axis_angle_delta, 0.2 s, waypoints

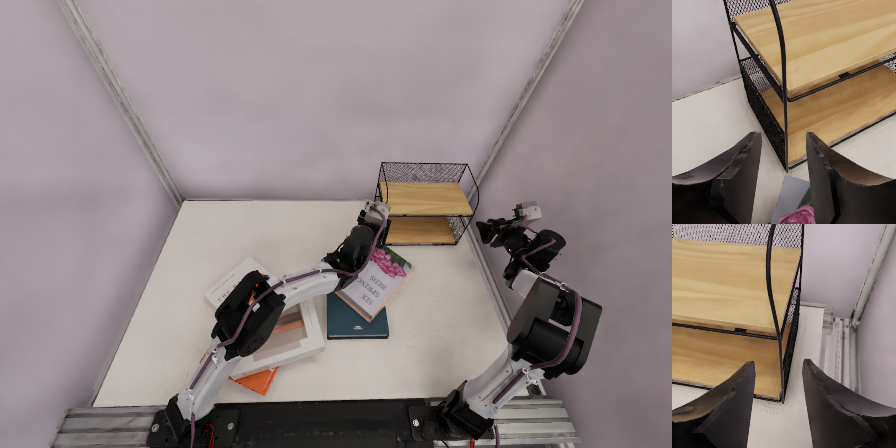R 486 -489 192, 97 22 -3, 22 -98 0, 35. L 488 -158 184, 89 -46 -5, -46 -89 -1, 36. Camera -68 1 836, 64 -4 -77, -2 -100 3

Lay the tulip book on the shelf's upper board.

right position: 0.0 -0.1 -0.2; rotation: 0.63 0.76 -0.16 0.6; gripper: 3.6
left position: 0.0 0.0 0.5; rotation: 0.14 -0.23 -0.96 0.4; gripper: 3.6
